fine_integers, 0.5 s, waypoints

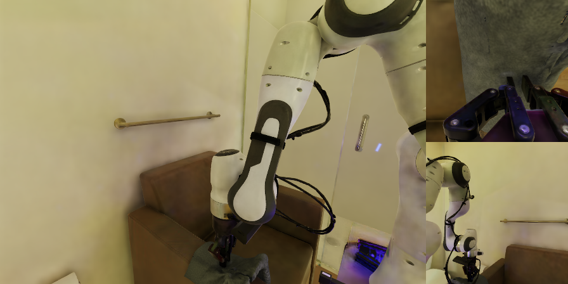R 402 146 -34, -3 -1 -100, -6 100 -1, 17. Camera 125 533 440, 64 -74 -21, -75 -66 3
40157,14640,-3376,952,-31105,100,1695

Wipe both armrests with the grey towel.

39671,14176,1653,551,-31073,19,5
